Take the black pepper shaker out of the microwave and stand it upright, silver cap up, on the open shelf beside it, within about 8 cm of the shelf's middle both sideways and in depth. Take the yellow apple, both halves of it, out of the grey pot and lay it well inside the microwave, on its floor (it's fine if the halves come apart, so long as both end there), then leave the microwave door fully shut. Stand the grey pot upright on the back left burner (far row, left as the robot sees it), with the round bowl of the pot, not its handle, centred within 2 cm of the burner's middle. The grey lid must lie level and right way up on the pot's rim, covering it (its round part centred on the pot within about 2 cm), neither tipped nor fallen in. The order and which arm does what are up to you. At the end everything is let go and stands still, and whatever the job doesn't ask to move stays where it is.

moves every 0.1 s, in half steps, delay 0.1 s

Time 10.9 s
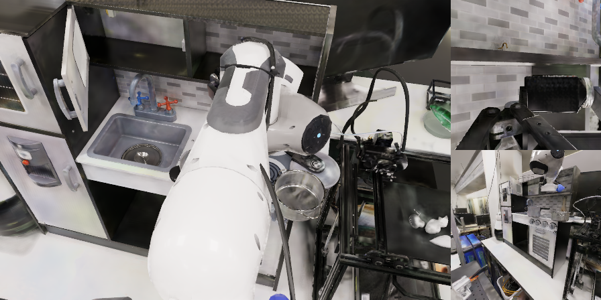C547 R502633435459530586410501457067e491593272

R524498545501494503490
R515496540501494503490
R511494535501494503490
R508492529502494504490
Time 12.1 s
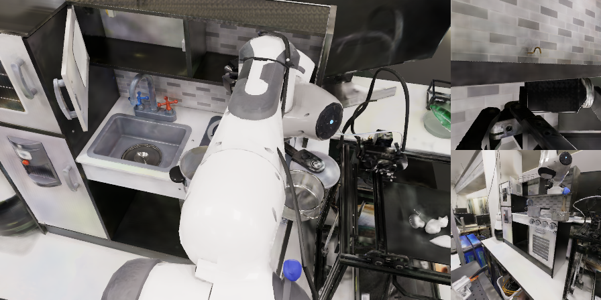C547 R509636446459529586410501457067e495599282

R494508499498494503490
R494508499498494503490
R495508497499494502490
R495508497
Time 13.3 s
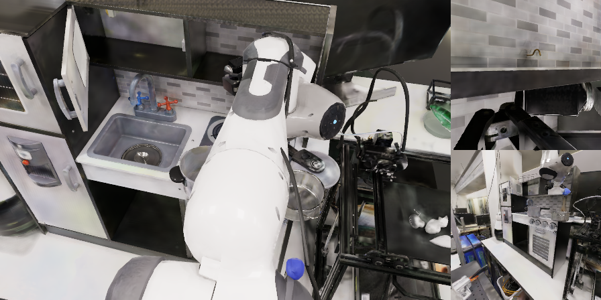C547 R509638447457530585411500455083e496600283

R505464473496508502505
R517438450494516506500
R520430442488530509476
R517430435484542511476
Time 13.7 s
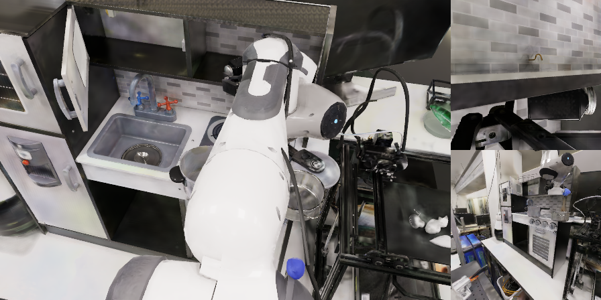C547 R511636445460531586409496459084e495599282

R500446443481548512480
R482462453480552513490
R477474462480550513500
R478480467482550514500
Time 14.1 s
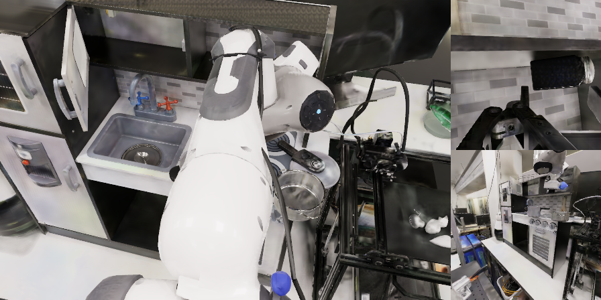C547 R512631441478539589403487482064e491595276

R486482470485544512500
R492480471486540510500
R496478472489536510500
R497476470491534511500
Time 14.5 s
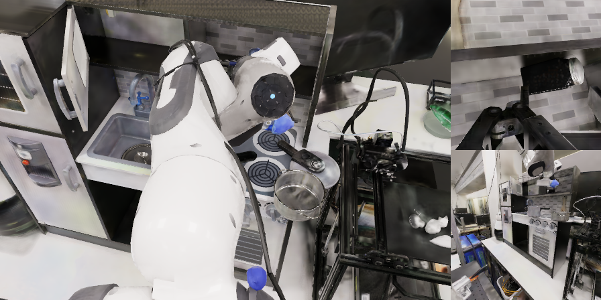C547 R510631441493548588402482502064e487594275

R496472469494532510500
R493470470495532511500
R492470471496530510500
R488470474498528511500
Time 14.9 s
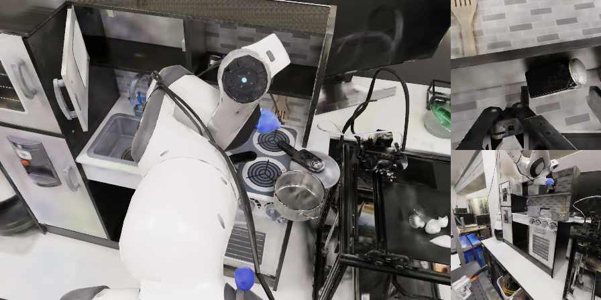C547 R510631440507554584404480521064e484594275

R485470474495528511500
R485472474493530515500
R484472473489536517500
R482466477487540518500
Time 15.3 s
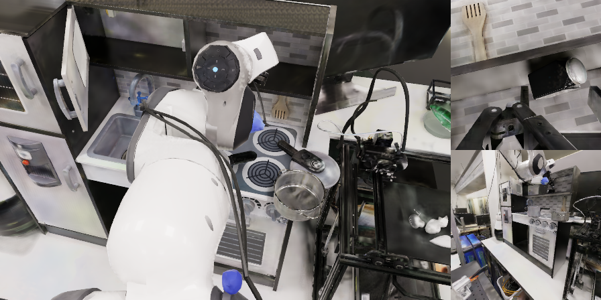C547 R509632439516558580409478535064e482594274

R479462480486546519500
R479458485486548519500
R479460492484550518500
R480462497485550517500
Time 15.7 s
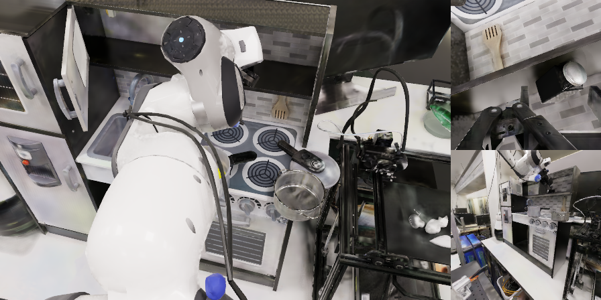C547 R508630435528568568422475557064e479594274

R482466506491536511500
R486470510499520506500
R489474510503510502500
R492478505
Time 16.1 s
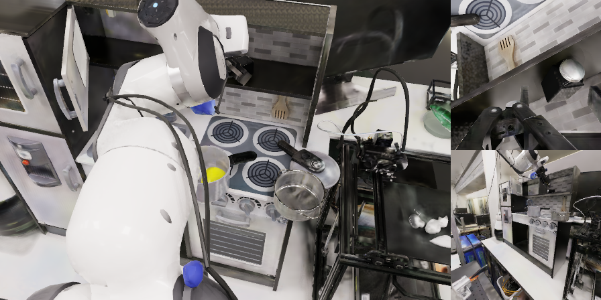C547 R507629435535572560432476569064e477596278

R490476501
R487474499
R488478497
R490486496
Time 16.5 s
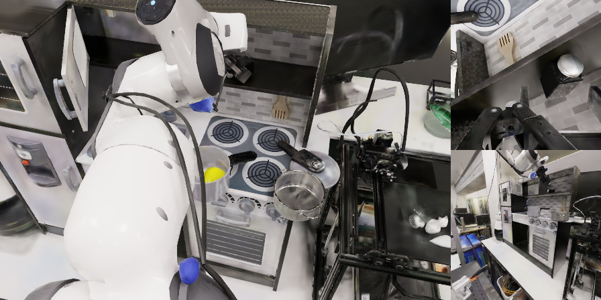C547 R506627436536571560433475570064e476597279

R493494496
R498500496
R499502494
R500502496
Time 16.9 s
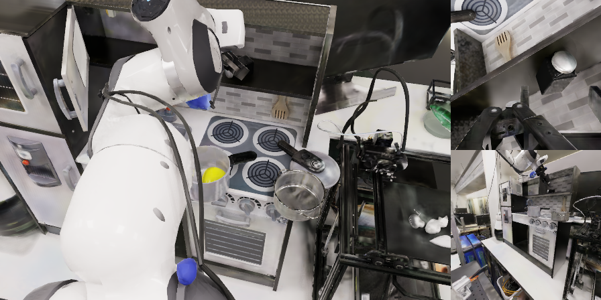C547 R506626436536571560433474570064e476596279

R499502494
R499502494
R498502496
R498504496
R498504496
R497506498
R497504498
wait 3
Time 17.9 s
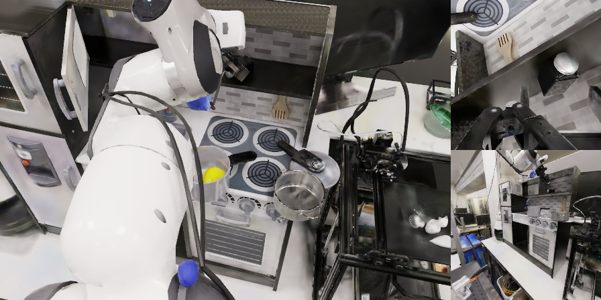C547 R505626435535572560433474570064e476596278

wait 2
R505512522509512501500
R511526542517526503500
R525544563518528502500
R536556579518524497500
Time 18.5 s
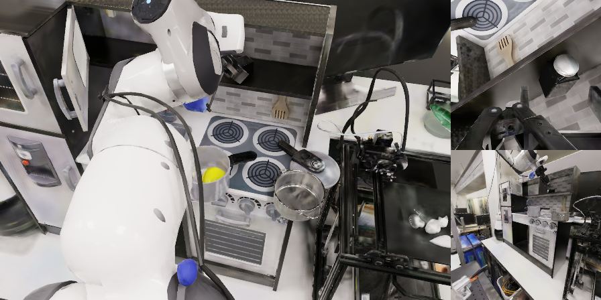C547 R506629436537571560440469574064e475597280

R536544574513516494500
R534528566511510493500
R531512557509506494500
R526502542508504495500
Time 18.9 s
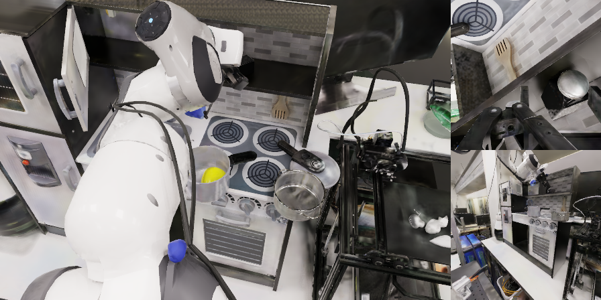C547 R509636443541569560444467576064e474601285

R519502533507504497500
R514502530506502499500
R511502528
R512502526504502498460
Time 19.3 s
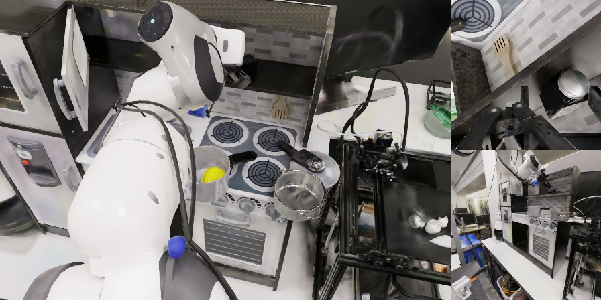C547 R510636444542568560444467576064e474602287

R512502526504502498460
R511504524504502498460
R508508517501502498460
R506512509500502500460
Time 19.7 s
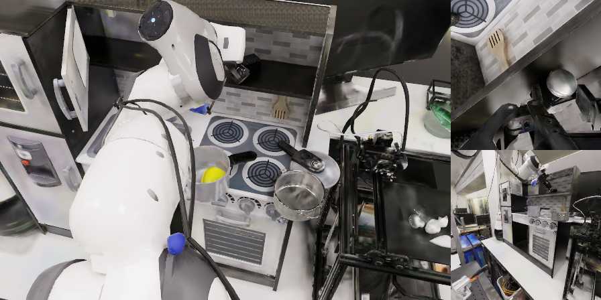C547 R510634447543566562444465575033e473603289

R506514501497502501468
R502514497497502501470
R499514494497500501470
R500514493496500502470
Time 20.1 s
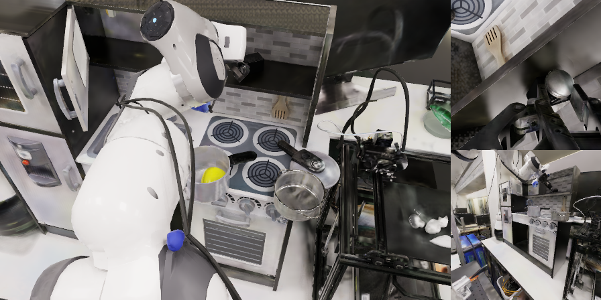C547 R511634448543565562444465575030e473605290

R500514493
R500514493
R500514493
R500514493
R492498483492496497490
R486482473490492494490
R483478463483482485490
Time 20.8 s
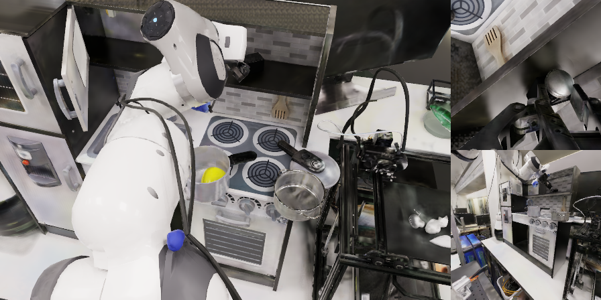C547 R511634448543565562444465575030e473604290

R481476455478474479490
R476474447473468476490
R473472441472466473490
R474470436472464473490
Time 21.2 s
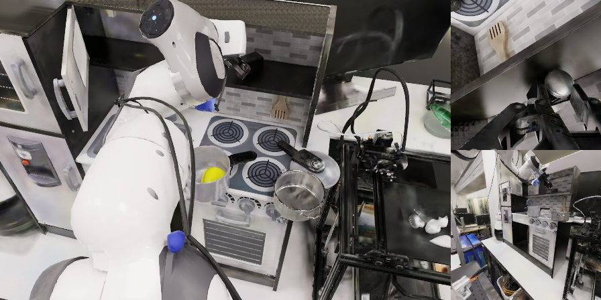C547 R510634446543567561433478571030e474604289

R473468434472462473490
R473466434472460473490
R473464434473460471490
R475464435473460471490
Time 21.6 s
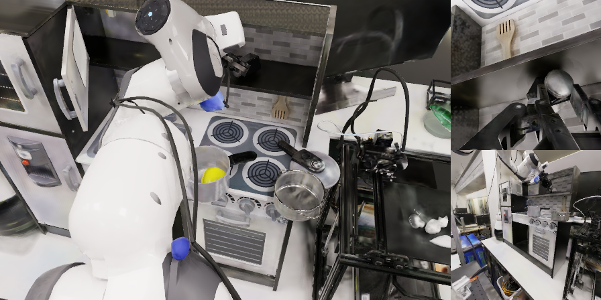C547 R509633442541569559421495561030e475601285

R475464435473460471490
R479468442461440452490
R483470452450418433490
R487472461442400419490
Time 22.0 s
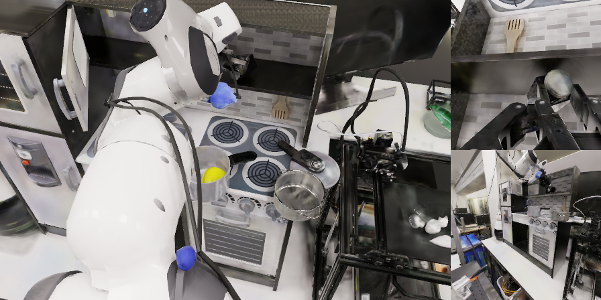C547 R506632438541571558410521538030e476599282

R491472466439392413490
R494472468438390410490
R494470468438388410490
R493468470439388408490
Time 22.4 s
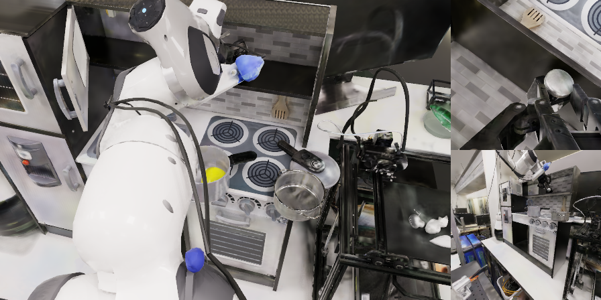C547 R506633438540572557423560479029e477598282

R491466469439388408490
R490470470439386408490
R487474471438386407490
R486480473437386409490
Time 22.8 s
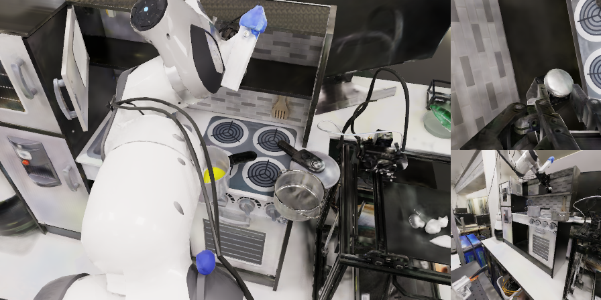C547 R507630437540571558479569430029e479597281

R485484472435388408490
R486490473435388408490
R487498471434388405490
R503506488444412423490
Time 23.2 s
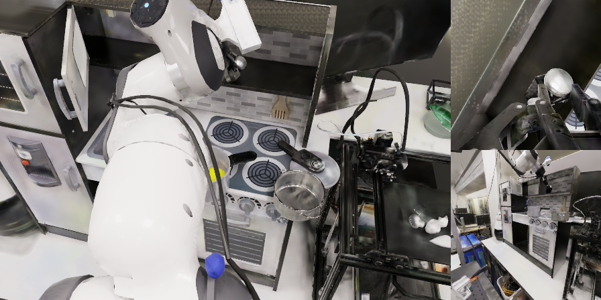C547 R506627438539570560548540422029e481597281

R518514504456436442490
R532520517465454457490
R535522527472466466490
R531524529478474475490
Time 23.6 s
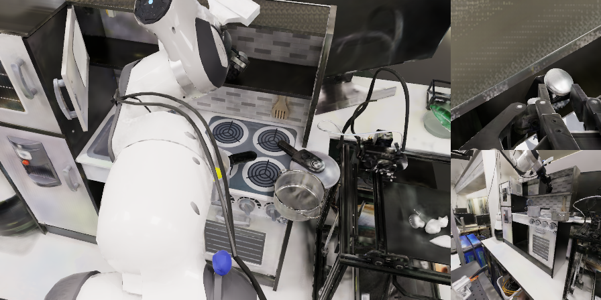C547 R510626440540569560576513436029e482598282

R500500500500500500490
R500500500500500500490
hold
R498498499
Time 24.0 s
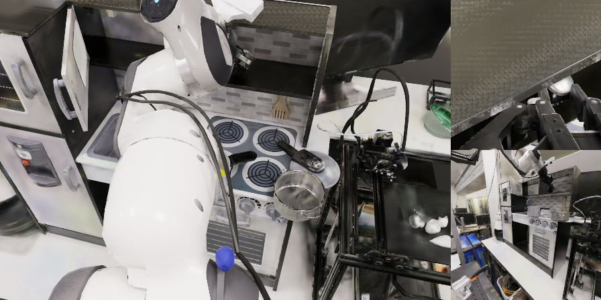C547 R511626441540569560575513435029e483599284

R497496498
R495496497
R493496496
R493496496
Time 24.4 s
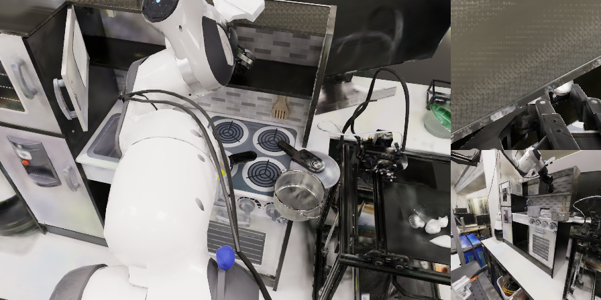C547 R511626442540569561575513435029e483599284

R493496493
R493492496507498493490
R494486499516498486490
R494486501525498478490
R493486500533498473490
R488488497532498475490
R485490490531496477490
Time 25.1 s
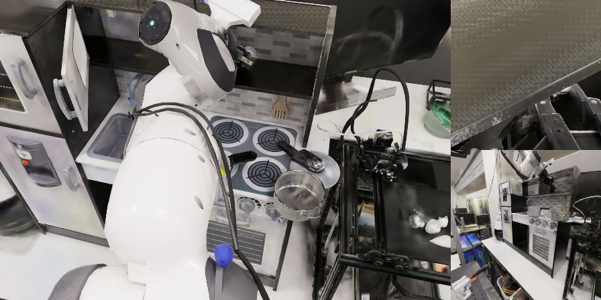C547 R514627445548555568575513436022e482599284

R483488489529496480478
R481478488529494480487
R478474486521494485495
R500500500500500500500
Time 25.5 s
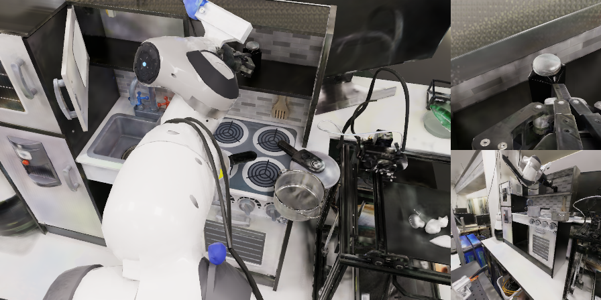C547 R515629447554542573576512436000e481599284

R500500500500500500500
R497494501
R493480500
R487468499505496496500
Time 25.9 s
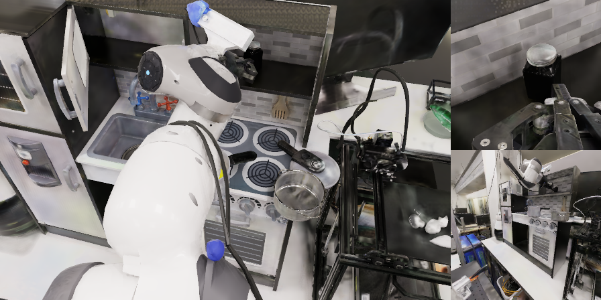C547 R517634447555544571575512435000e480600285

R485462498505496496500
R483460497507496497500
R483462497505496496500
R484466495504496498500
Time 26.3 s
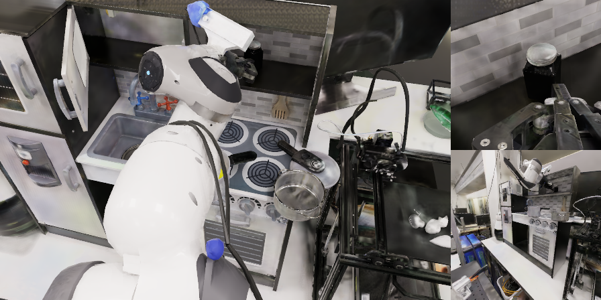C547 R516632447555543572575512435000e480600285

R487476494
R491486492
R495494492
R500502493
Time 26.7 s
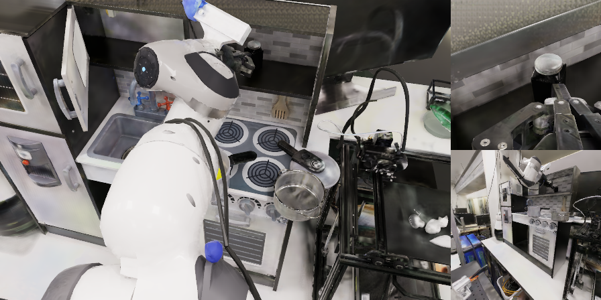C547 R515628447554541573576513437000e480600284

R501508494
R501510494
R501508494
R500504496
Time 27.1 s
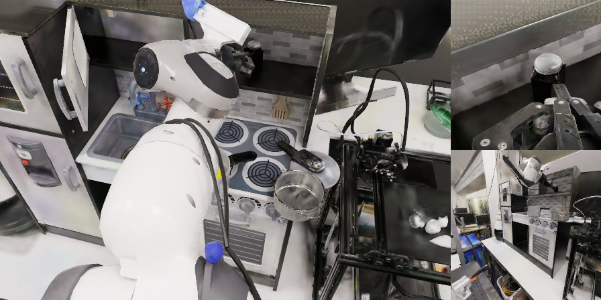C547 R515629447554542573576512436000e480599284

hold
hold
hold
hold
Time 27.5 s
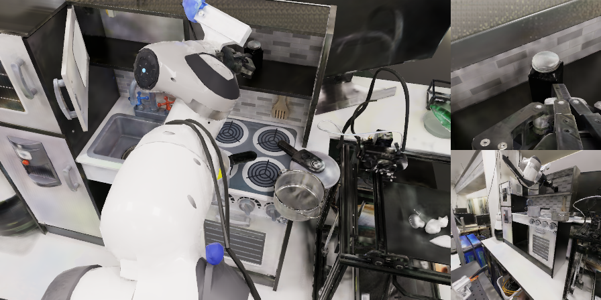C547 R515629446554542573576512436000e480599283

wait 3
R484492481
R469486459
R453482435503502502500
R446480417505506508500
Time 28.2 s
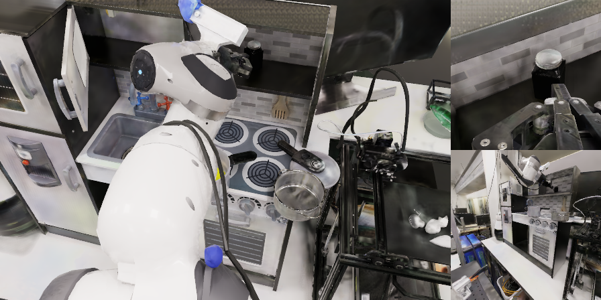C547 R511628444553541574578512438000e480597280

R459488425504508509500
R461492419504512512500
R463496416508514514500
R466500422508514514500
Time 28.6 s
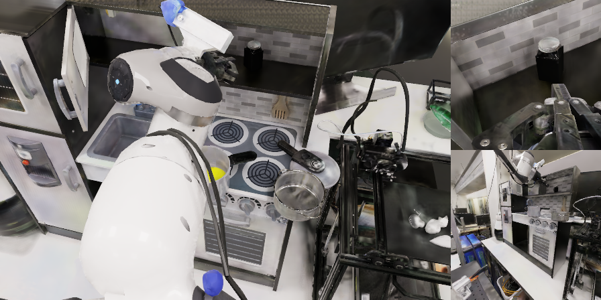C547 R503626435552541575576517438000e480592271

R457498417509514515500
R455494413509516515500
R458492420509514515500
R473492441527528540500
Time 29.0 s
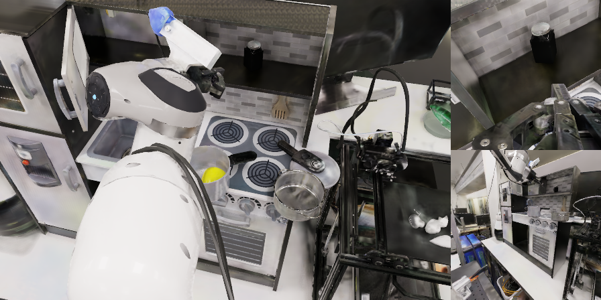C547 R496626425552542575572525436000e482589262

R491494461547544565500
R505494480562556586500
R509496489569562593500
R509494494572564597500
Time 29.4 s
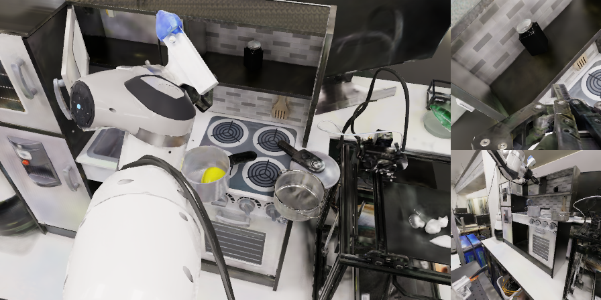C547 R494626420551543574535569436000e483588258

R508492495573564598500
R507490497574564600500
R509490496574564600500
R509490496574564600500
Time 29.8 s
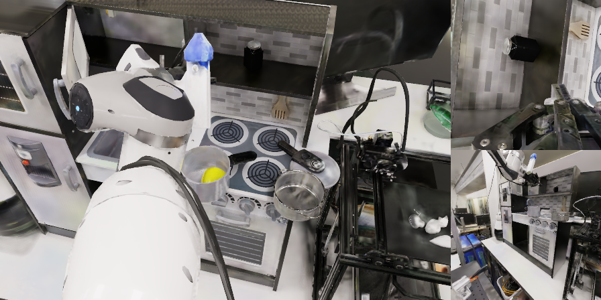C547 R494626420551543575484590459000e483588258

R512490496572566599500
R512490496573566598500
R511490497572566599500
R507498488545558580540
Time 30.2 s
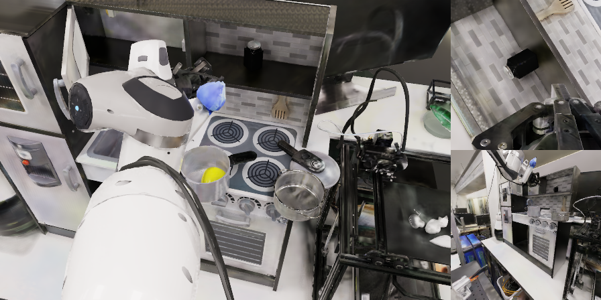C547 R494626420551543574433574503000e483588257

R504506482514548561540
R500512474490540550540
R493510474479534546540
R490512475472530541540
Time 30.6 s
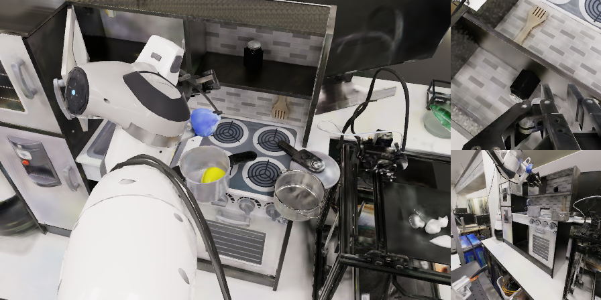C547 R494629416551556566417551522031e482588257

R488514478468528539540
R487518483467526538536
R484522488467526538527
R483526489467524538518
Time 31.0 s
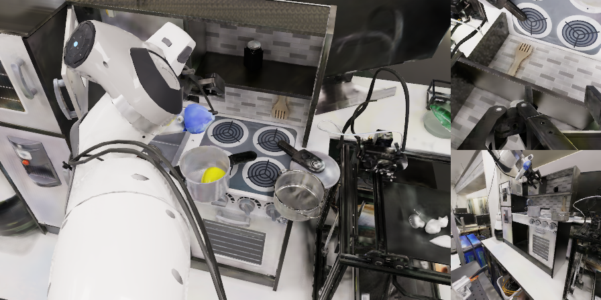C547 R492631410545574550411536527067e481588259

R482526491467524538508
R482526491466524540500
R479524492466524540500
R479524492466522540500
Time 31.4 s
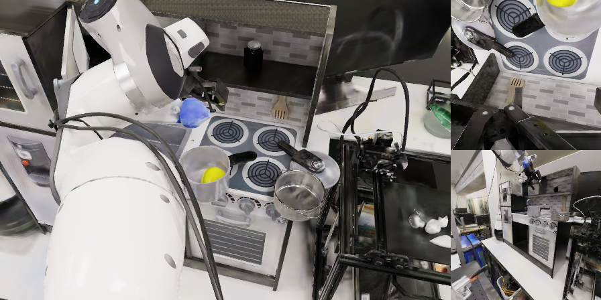C547 R491636406534588533409522535075e480590265

R476524492466522540500
R476524492466520543500
R474526493466520543500
R477548500467518541500
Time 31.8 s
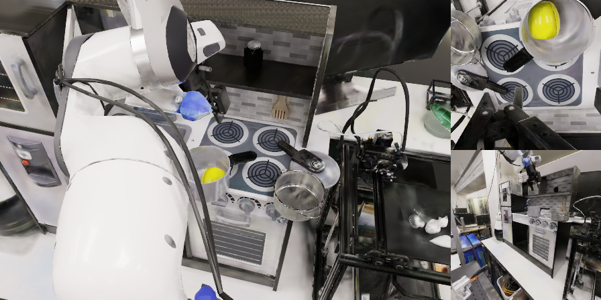C547 R489640401516598514411508545075e480593273

R480564509471516539500
R483560516478512528500
R486560522484506518500
R486550522490502513500
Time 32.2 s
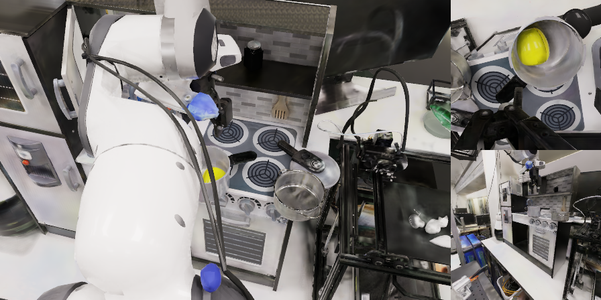C547 R489648402506600505414502550075e480596279

R483544520492500509500
R485536521495498508500
R487532520497498508500
R489528521499498509500
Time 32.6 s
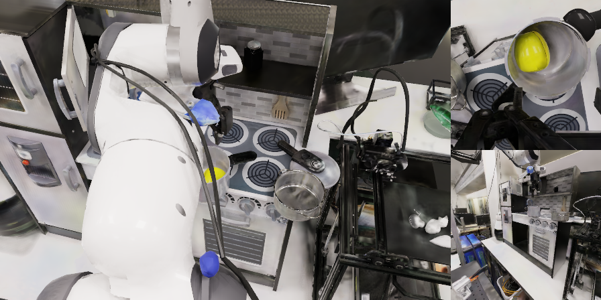C547 R489654402505600502414504551075e480598282

R489526521499498509500
R487526520499498509500
R487526520499498509500
R487526520499498509500
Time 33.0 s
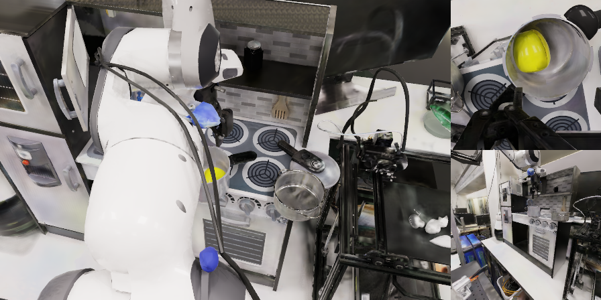C547 R489657404505600502414504551075e480599283

R487522518499498509500
R488518516501498510500
R487512513502498508500
R485510512502496508500
